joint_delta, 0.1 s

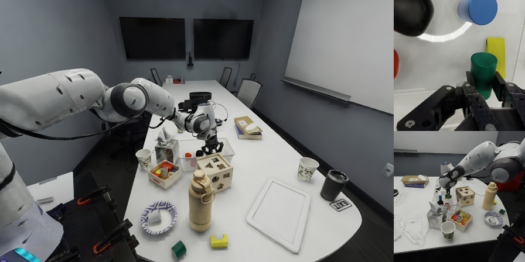R joints 16 80 -21 -53 15 136 128, 788 21 59, 12 -16 -98, 79 -59 19, 30. Camera 158 -478 657, 61 64 -46, 72 -69 0

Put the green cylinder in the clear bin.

R481533520544513501496470
